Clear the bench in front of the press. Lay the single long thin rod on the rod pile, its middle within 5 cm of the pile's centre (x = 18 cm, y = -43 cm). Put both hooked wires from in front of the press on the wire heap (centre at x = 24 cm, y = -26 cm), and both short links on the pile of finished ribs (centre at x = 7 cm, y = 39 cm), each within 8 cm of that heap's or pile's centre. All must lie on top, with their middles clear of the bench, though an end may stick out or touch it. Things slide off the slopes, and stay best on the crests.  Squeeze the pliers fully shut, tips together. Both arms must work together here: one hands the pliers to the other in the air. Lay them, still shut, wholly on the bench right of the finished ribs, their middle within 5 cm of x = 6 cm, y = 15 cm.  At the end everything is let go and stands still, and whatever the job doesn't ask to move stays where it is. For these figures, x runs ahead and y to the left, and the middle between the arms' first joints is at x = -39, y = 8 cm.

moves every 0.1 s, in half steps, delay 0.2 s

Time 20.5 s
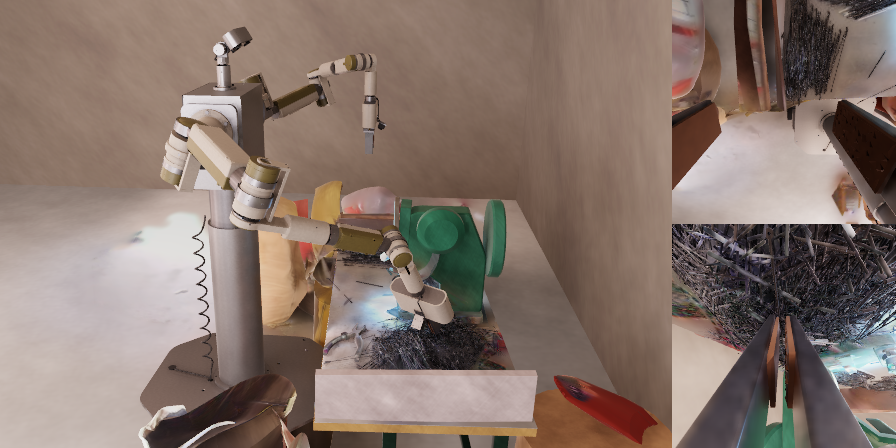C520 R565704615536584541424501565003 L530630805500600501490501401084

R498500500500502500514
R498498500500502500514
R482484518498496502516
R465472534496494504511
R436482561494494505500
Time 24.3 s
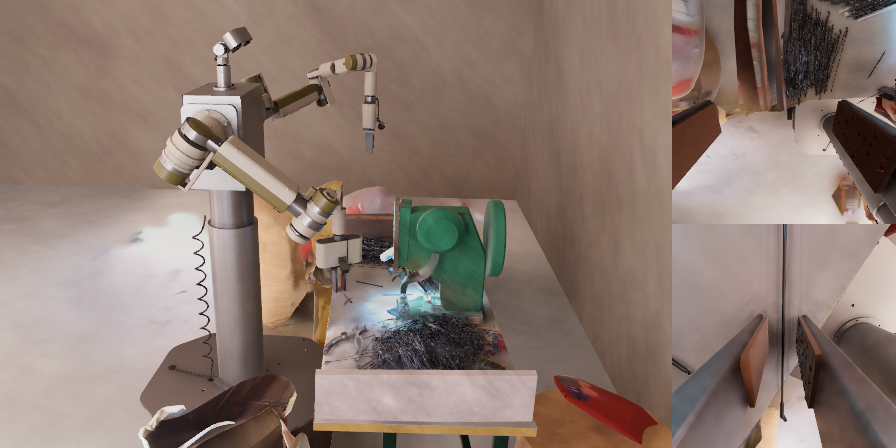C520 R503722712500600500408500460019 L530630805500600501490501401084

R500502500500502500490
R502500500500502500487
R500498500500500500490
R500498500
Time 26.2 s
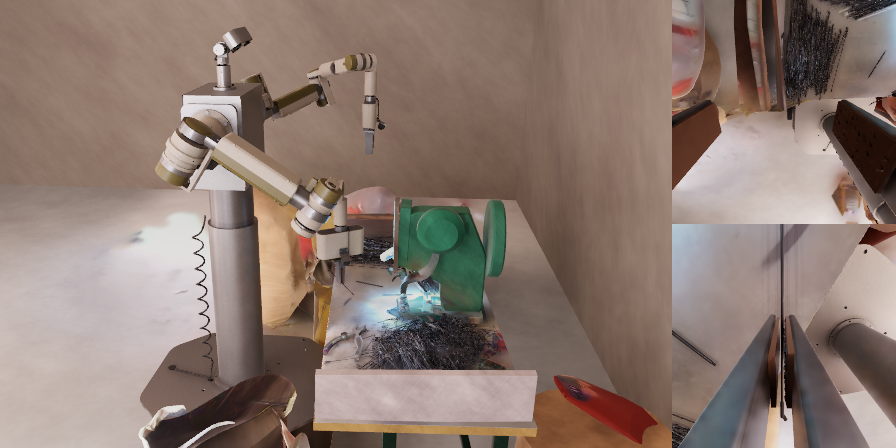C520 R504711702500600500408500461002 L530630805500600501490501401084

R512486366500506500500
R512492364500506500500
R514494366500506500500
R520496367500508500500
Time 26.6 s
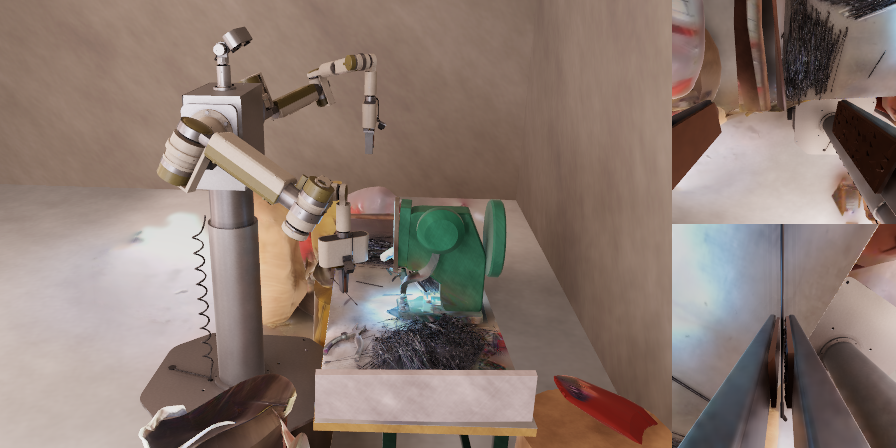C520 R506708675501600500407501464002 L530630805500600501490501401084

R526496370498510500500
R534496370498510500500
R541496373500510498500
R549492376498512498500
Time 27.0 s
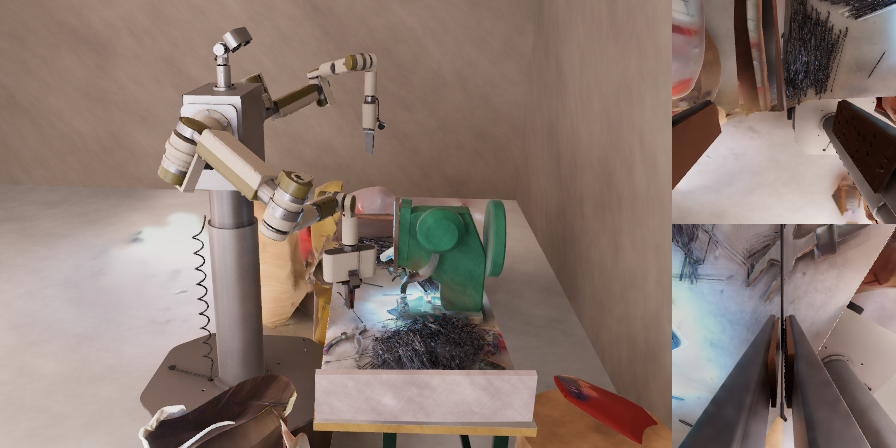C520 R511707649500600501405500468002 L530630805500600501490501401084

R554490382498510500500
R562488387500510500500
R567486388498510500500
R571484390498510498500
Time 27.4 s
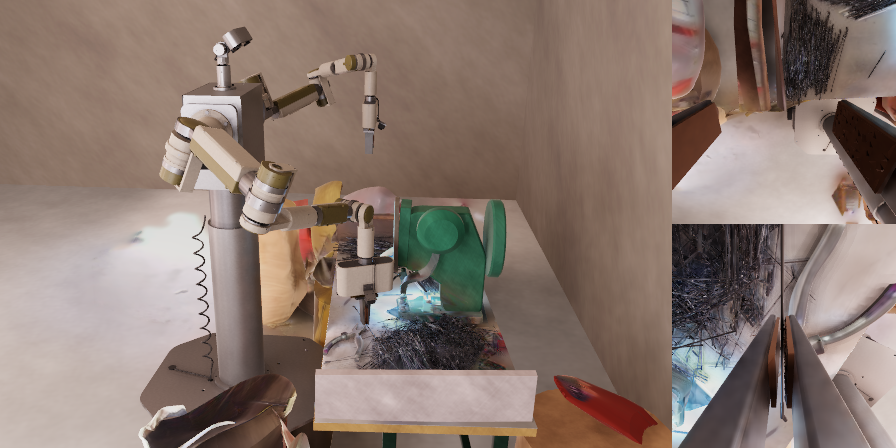C520 R523706623500600500403500475002 L530630805500600501490501401084

R573484392500510498500
R566488398500508500500
R564492403500508500500
R550502420
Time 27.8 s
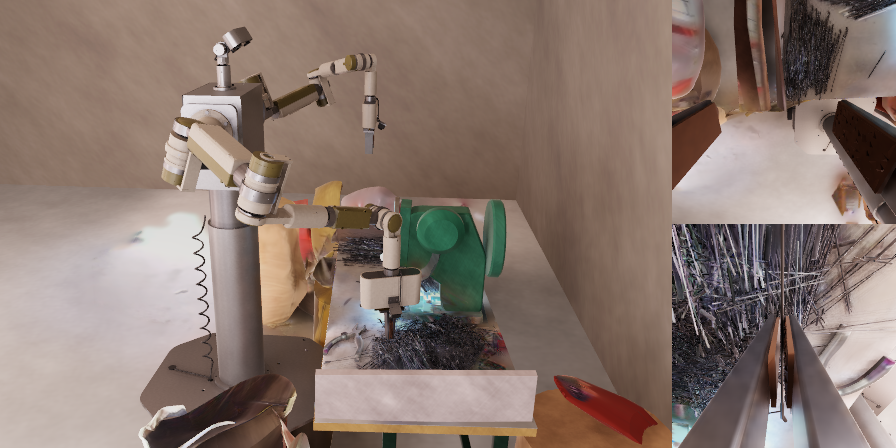C520 R537703600500600499402500481002 L530630805500600501490501401084

R539508433
R522518459500502500500
R512524479
R503516492
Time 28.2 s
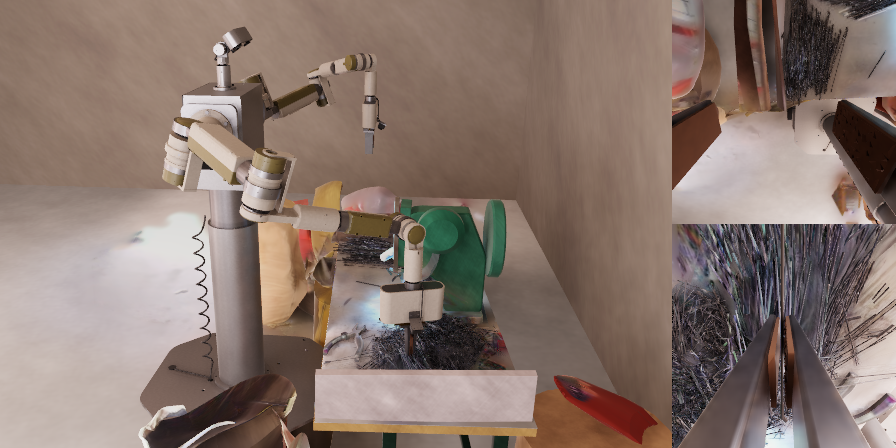C520 R546704585501600499401500484002 L530630805500600501490501401084

R500506498
hold
hold
hold
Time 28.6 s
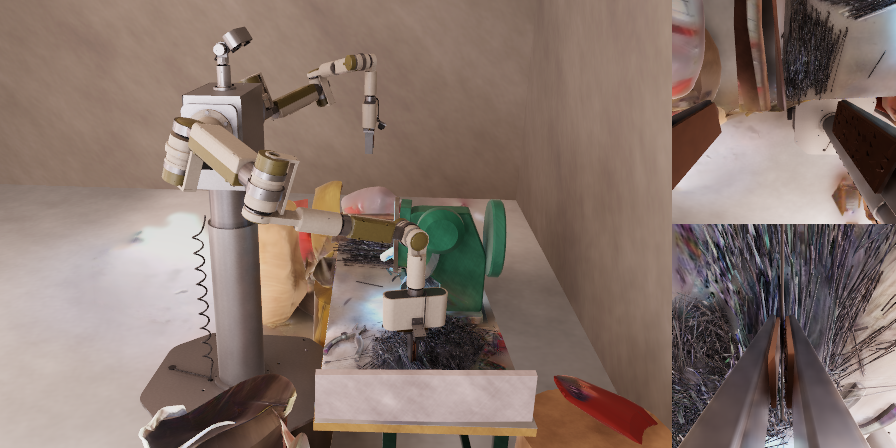C520 R546706584500600499401500484002 L530630805500600501490501401084

R500498500500502500515 L500520480500500500460
R500496500500502500515 L498540458500502500460
R488482517500506500505 L497564434500504500465
R473466533500512500500 L495582416500506502480
R449480568500520500540 L494590408500510502492
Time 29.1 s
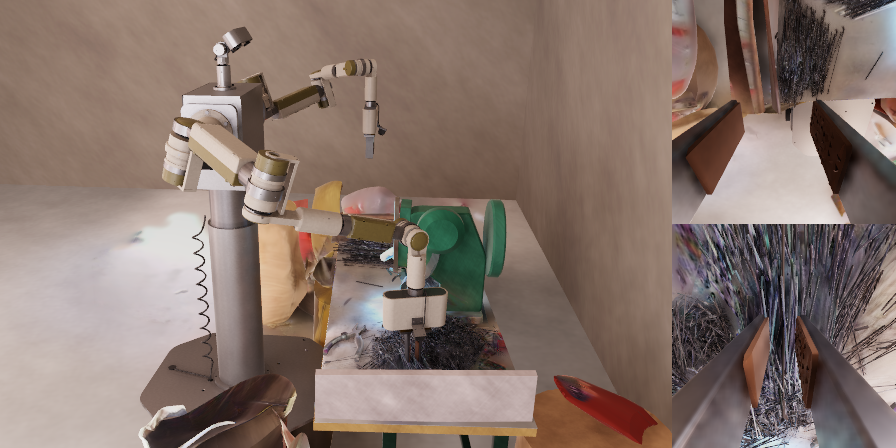C520 R546705586500600499401500486017 L530638797500600500489500401037

R425498590500528500540 L494592406500510502500
R416508597500528500540 L494592408500510502500
R416510599500526500527 L494594406500510502500
R416512601500526500512 L494594406500510502500
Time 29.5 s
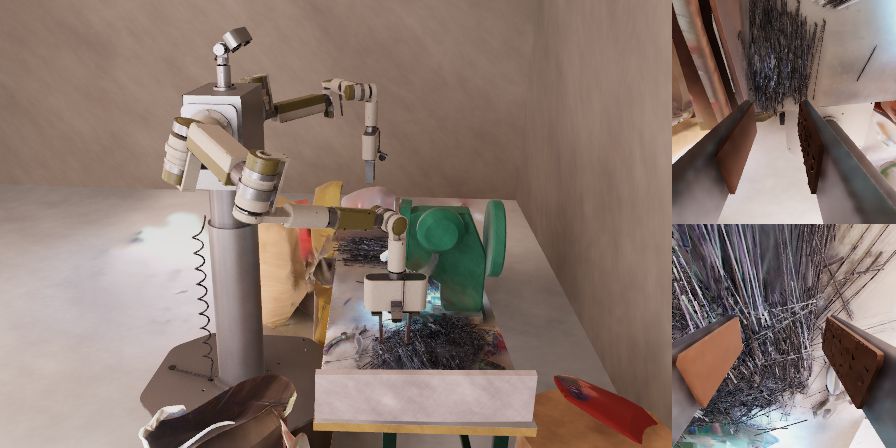C520 R532703604501600500400501506072 L530657777500600500482500402030

R416512601500528500500 L492592408500510502500
R425522592502522500500 L492596408500512502500
R438530577502520500500 L494594410500512500500
R457536551500514502500 L490596407500514500500
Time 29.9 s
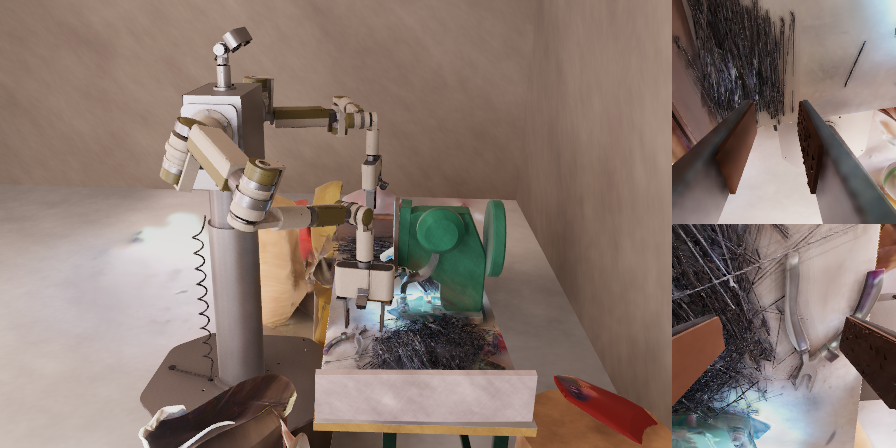C520 R515706624501600500403501526084 L530677758499600501476500403030

R475538529500508502500 L490594405500514502500
R491522511 L488592405500514502500
R496506502 L488590403498516500500
R500500500 L487580415498516500500
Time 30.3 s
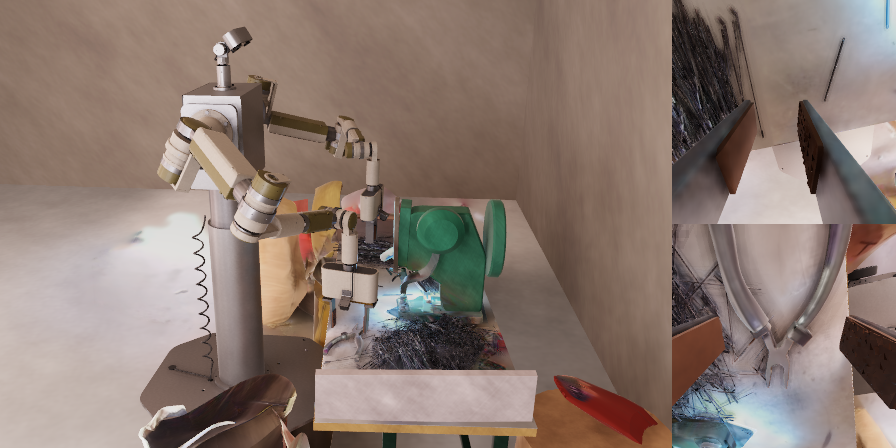C520 R509712632500600500406500533084 L529697739499600501466501406030

L491572431500512498500
L493558456500508500500
L491546475500506500500
L495524490
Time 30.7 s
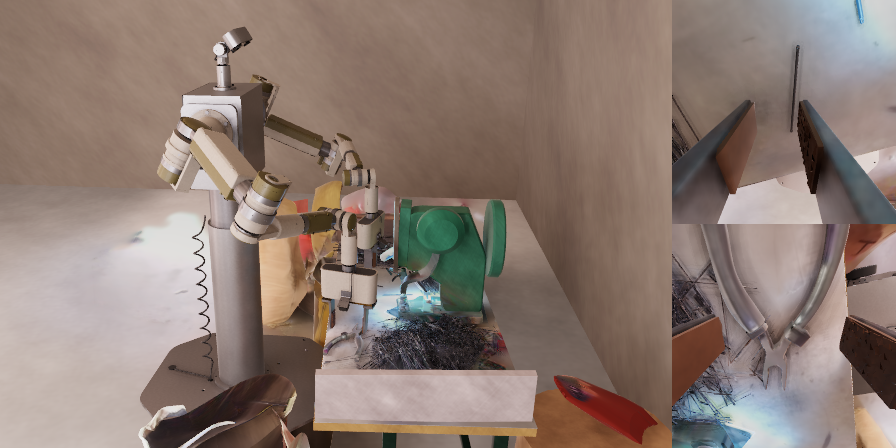C520 R509712632500600500406500533084 L527712724500600500457500410030

L496506496
hold
hold
L500512496500500500489
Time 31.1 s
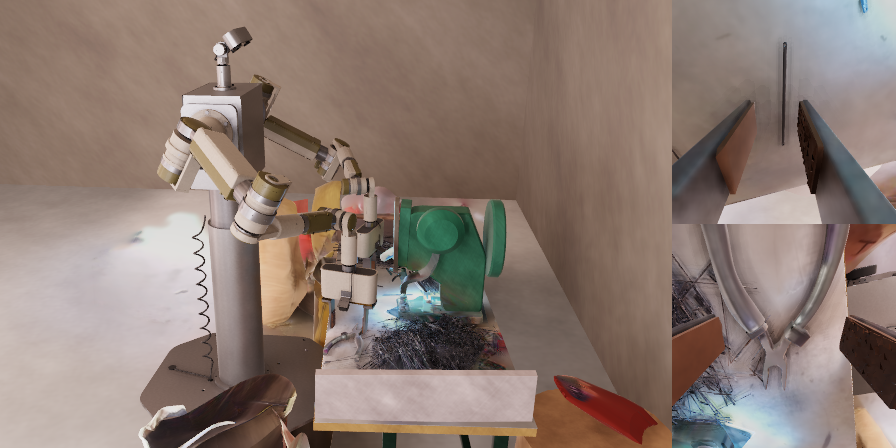C520 R509712632500600500406500533084 L527715723500600501457501410030

L501524490500500500489
L499526492
L498520496
L498516500
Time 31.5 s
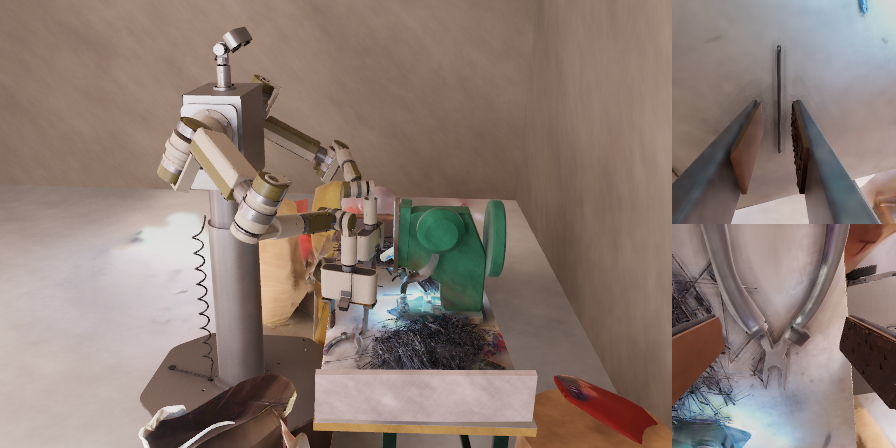C520 R509712632500600500406500533084 L527719722501600500457501410020

L498514500
L500512500
L500508500
L500504500
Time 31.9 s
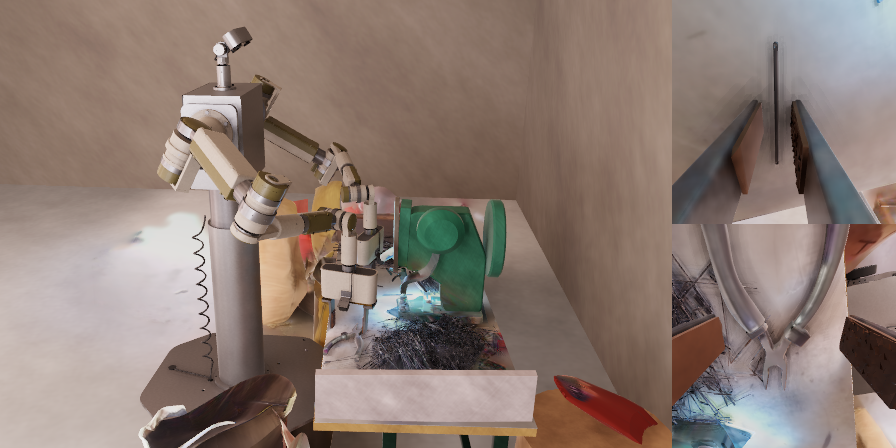C520 R509712632500600500406500533084 L527722722500600500457501410020

hold
hold
hold
L500502500500500500491
L500502500500500500491
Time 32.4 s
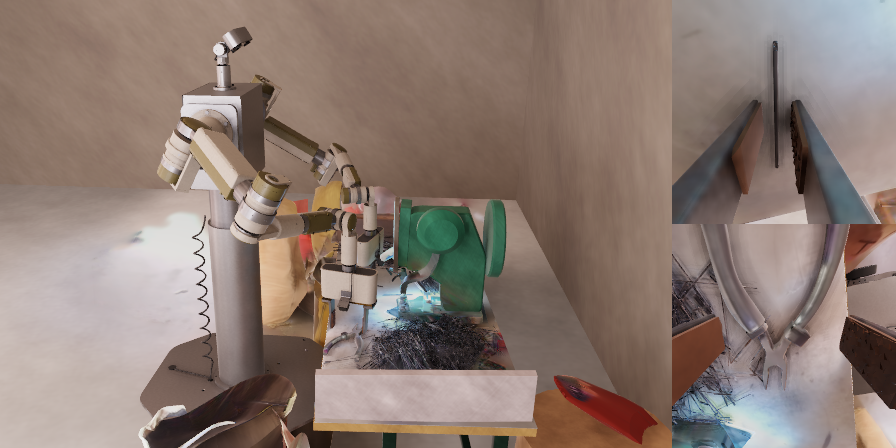C520 R509712632500600500406500533084 L527722722500600500456501410019

L500500500500500500486
L500500500500500500488
hold
hold
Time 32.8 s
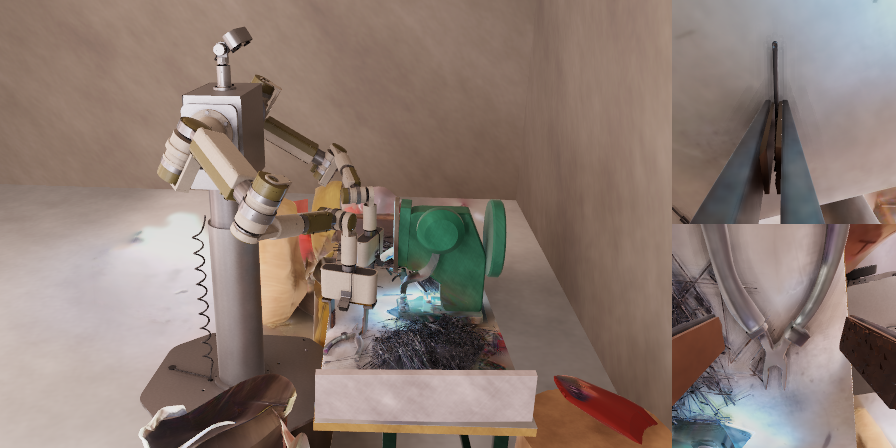C520 R509712632500600500406500533084 L527722721500600500456500410001

hold
L500488500
L500476500
L502468500
L502464502
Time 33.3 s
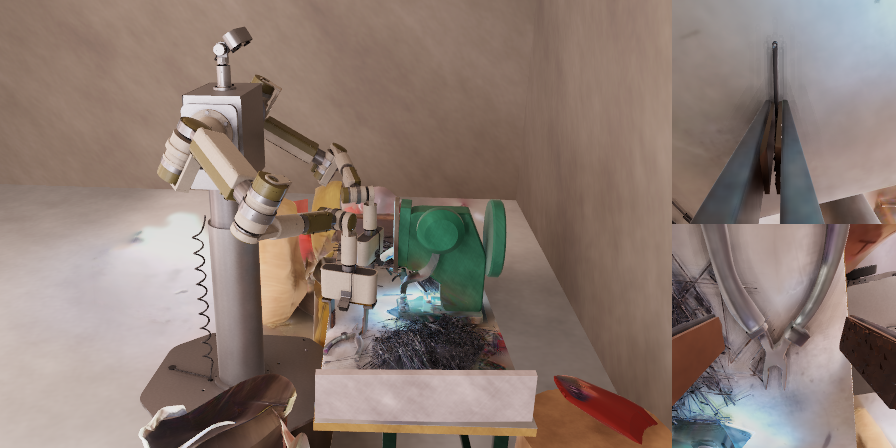C520 R509712632500600500406500533084 L527720721500600500456501410001

L502480502
L502496502
L500500500
hold
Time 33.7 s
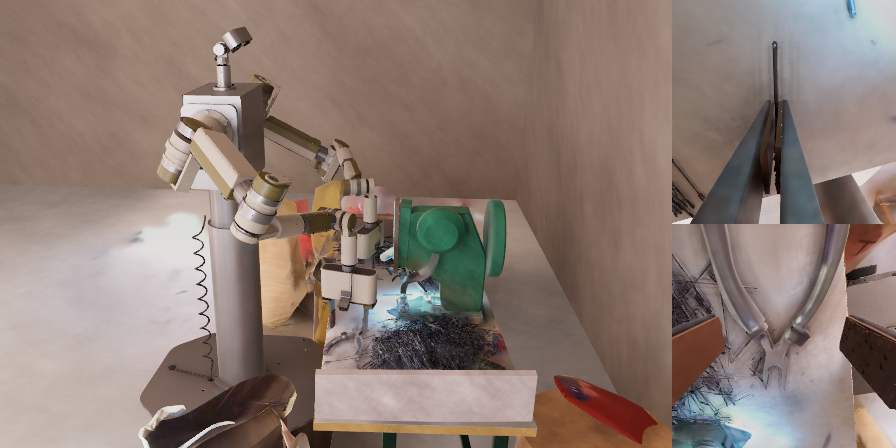C520 R509712632500600500406500533084 L527716722501600500456501410001

hold
L503492524500506502507
L505484548500514504500
L511486583503528506500
L514490609505538508500
L515496619507544507500
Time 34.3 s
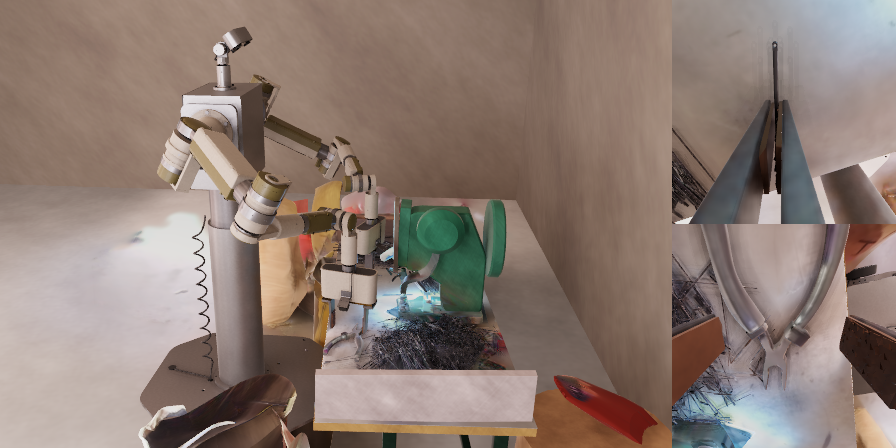C520 R509712632500600500406500533084 L527714731498600501445500417002

L515504621509548507500
L513502619509546505500
L513498621509544505500
L512496615509542505500
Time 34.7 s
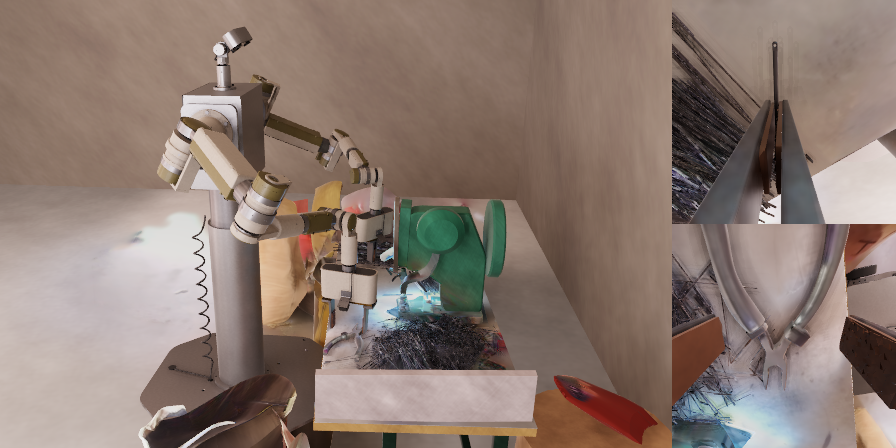C520 R509712632500600500406500533084 L530713757494599509419500442002

L511492607506538503500
L509498588506532501500
L508506574506526501500
L505516544504518502500
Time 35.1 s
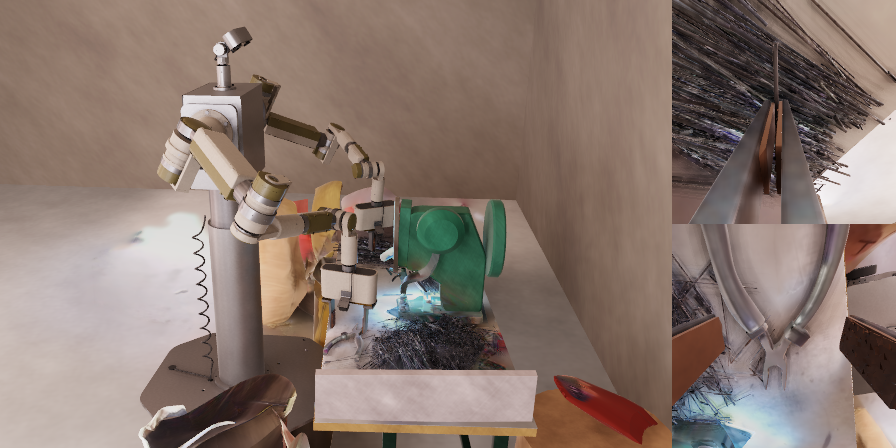C520 R509712632500600500406500533084 L533712779495599516405501468002

L502522520502508502500
L499514508
L498506502
hold
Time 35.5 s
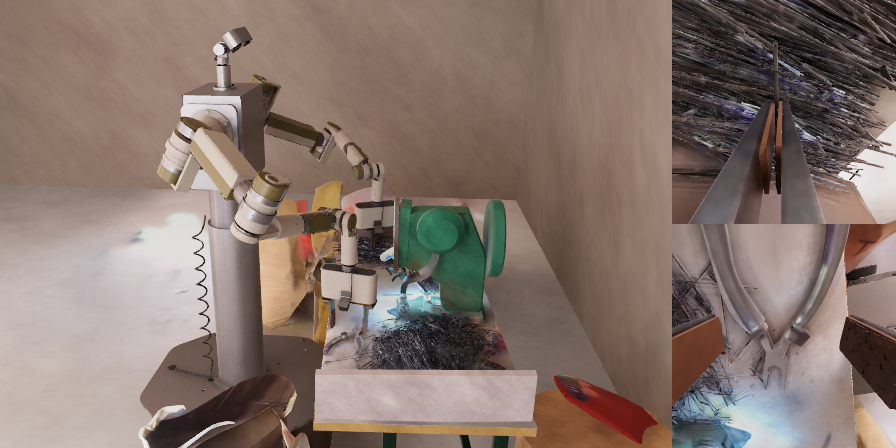C520 R509712632500600500406500533084 L533715785496598518403500476002

hold
hold
L500498500500500500516
L500496500500500500516
L502480482494490497517
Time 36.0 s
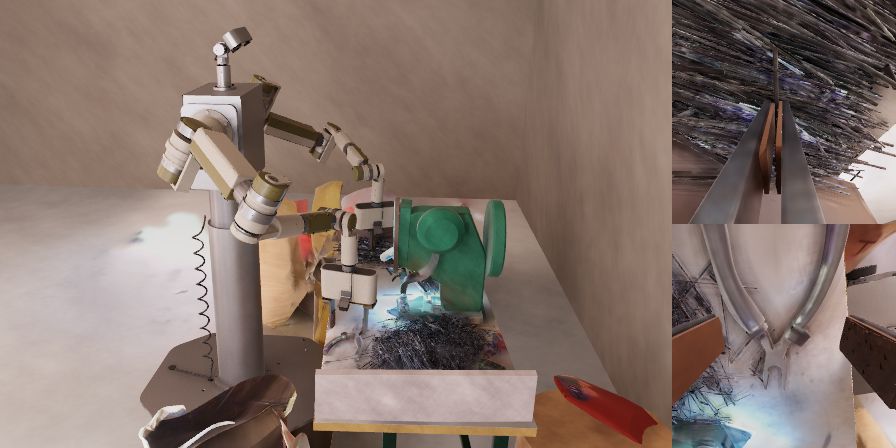C520 R509712632500600500406500533084 L533716785496598518403500476012

L504466461487480495512
L508478423477466490500
L510492390468456487500
L504508383464458482500
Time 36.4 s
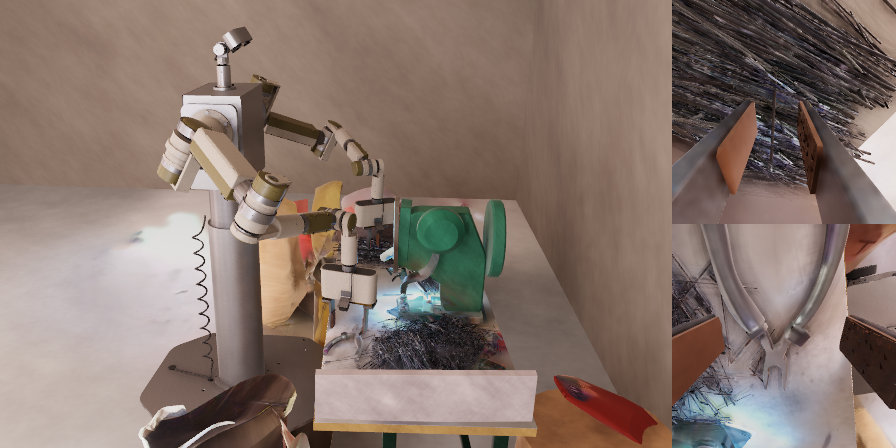C520 R509712632500600500406500533084 L534711776498600507408501461029

L503518377461460476500
L501518381465458474500
L499516377467456469500
L497506374470456467500
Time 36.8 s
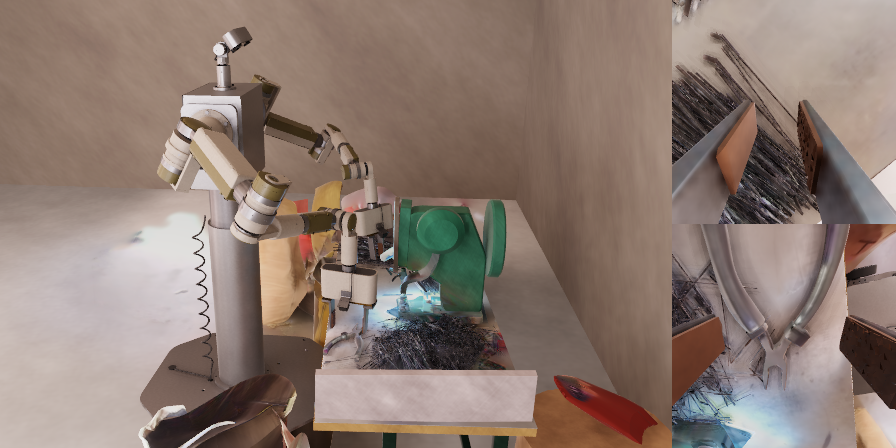C520 R509712632500600500406500533084 L537714750518597482427501432029

L499500373475454469500
L504492371481452472500
L511486372487448473500
L514488382491454477500
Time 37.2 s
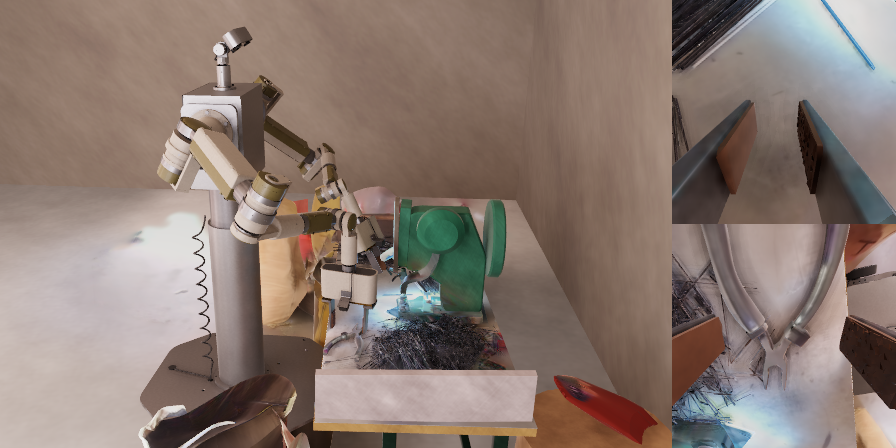C520 R509712632500600500406500533084 L539714724549584478457501410029

L517492400494458483500
L514500428495470488500
L515512454497482492500
L510510481500492496500
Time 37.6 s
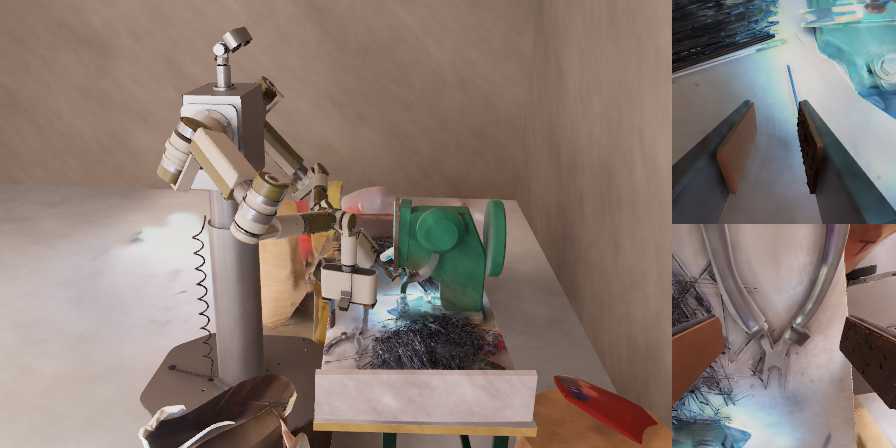C520 R509712632500600500406500533084 L543712704565575491487500401029

L499502492
hold
hold
hold
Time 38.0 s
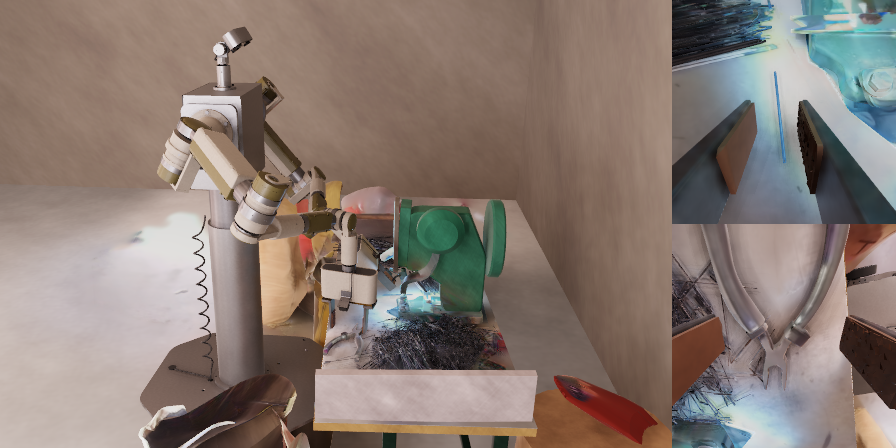C520 R509712632500600500406500533084 L545714703567574495491500400029

L514508499500498500489
L526516495500500500489
L520518496
L510518499
L504516498
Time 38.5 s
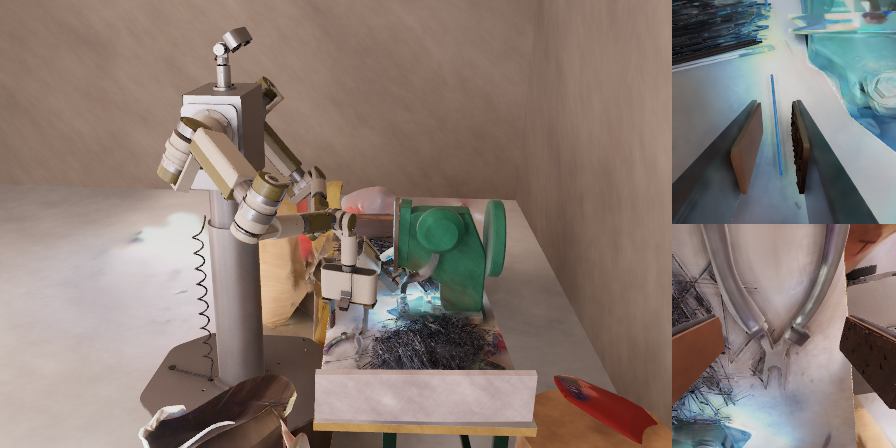C520 R509712632500600500406500533084 L548717702567574494491500400020

L500514500
L500512500
L500510500
L500504500
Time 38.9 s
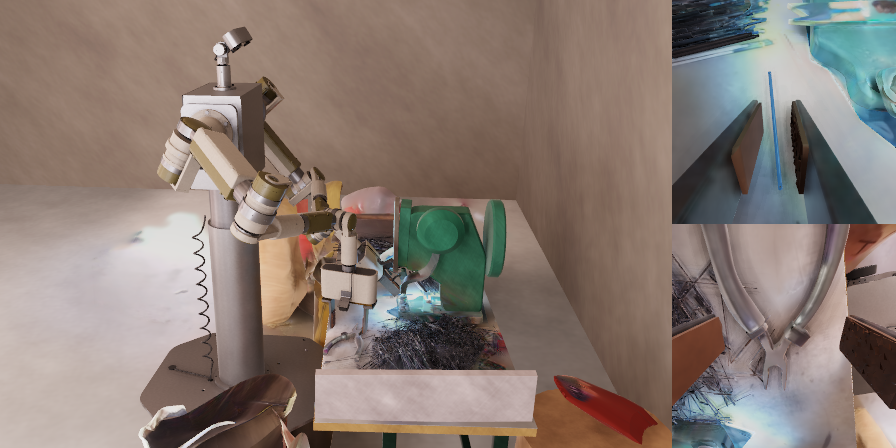C520 R509712632500600500406500533084 L549720702567574494491500400020

hold
hold
hold
L500502500500498500491
L500504500500498500491
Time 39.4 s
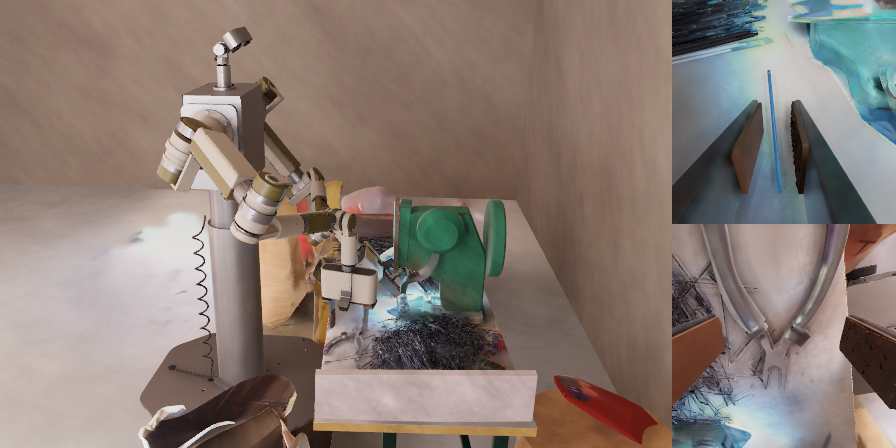C520 R509712632500600500406500533084 L549720701567574494491500400020

L498502500500500500486
L500502500500500500488
L500502500
hold
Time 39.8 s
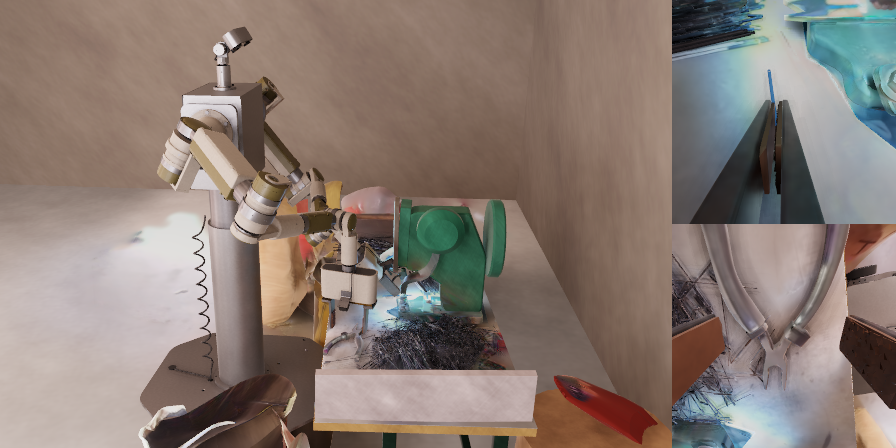C520 R509712632500600500406500533084 L548720701567574494491500400002

hold
L498490504
L497480508
L492476523
L491472533
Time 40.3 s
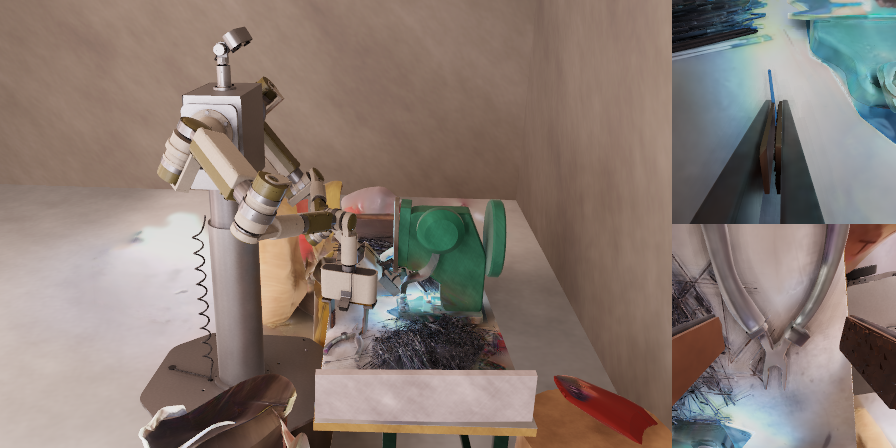C520 R509712632500600500406500533084 L548719702567574494492500400002

L492478535
L491482533
L494492519
L498498504
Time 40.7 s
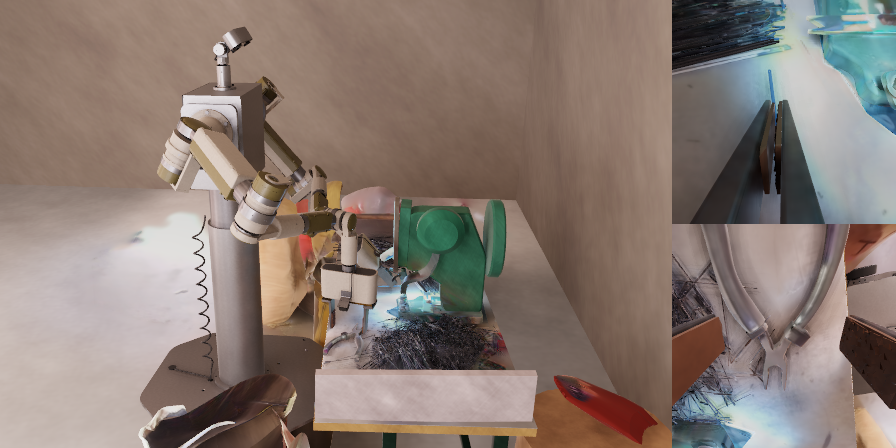C520 R509712632500600500406500533084 L545714709567574494492500400002

hold
hold
L493494527500490498507
L486488556500480496500
L494490591499462494500
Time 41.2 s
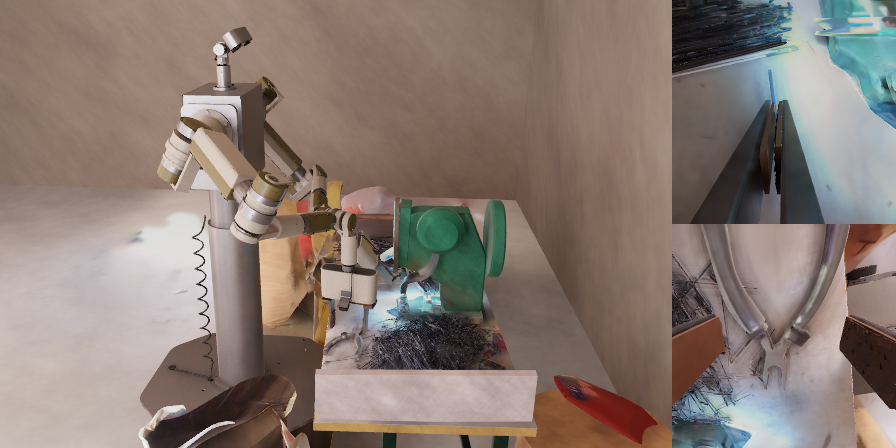C520 R509712632500600500406500533084 L545713712567574497495500400002

L501494623501444492500
R504510500 L504500630503436490500
R510518497 L506504630503434490500
R508520497 L504502630505434491500
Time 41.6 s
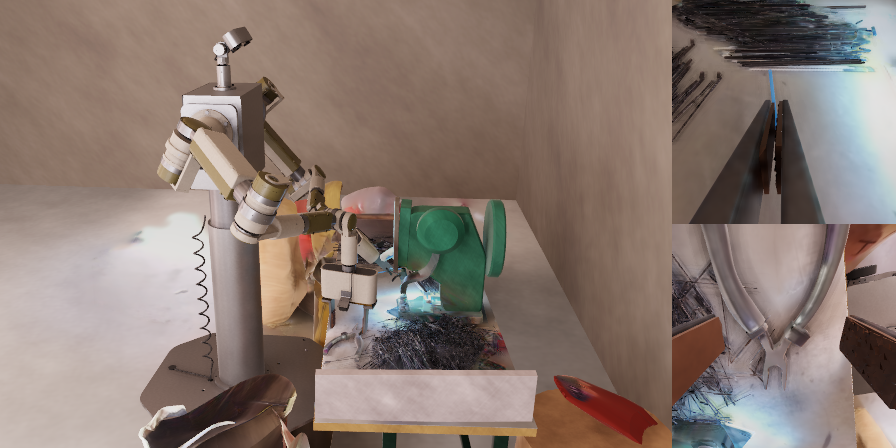C520 R509713632500600500406500534084 L544711736568570523533500406002

R504518500 L502496633507434491500
R500518502 L501492623507440493500
R500520500 L502490616508444495500
R500520500 L505494602506452495500
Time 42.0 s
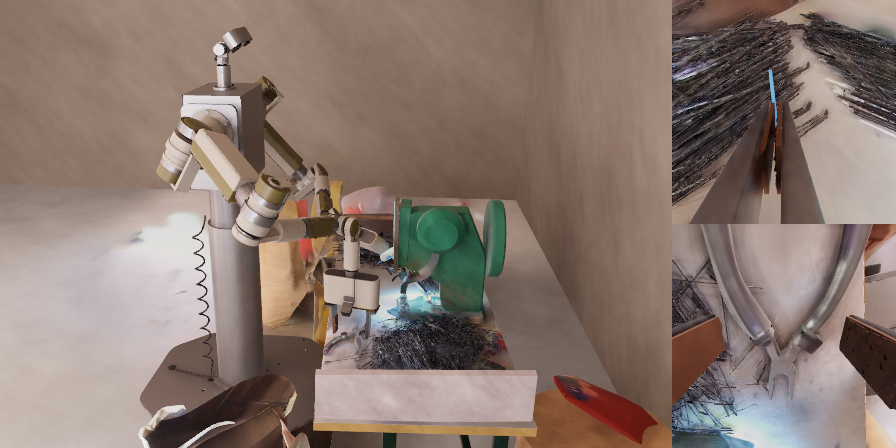C520 R510717631500600500406500534084 L544711764552564557574500433002

R498518500 L505500584506460495500
R498516500 L504512552504472498500
R498514500 L503522528502484500500
R500506500 L501514510500494500500
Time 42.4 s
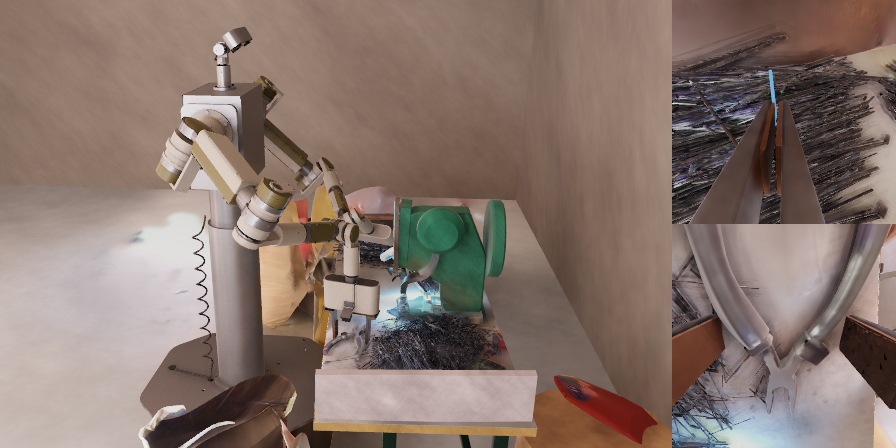C520 R510721631500600500406500534084 L544712782533560572591500459002

R500502500
hold
hold
R500500502500500500460 L500498498500500500516
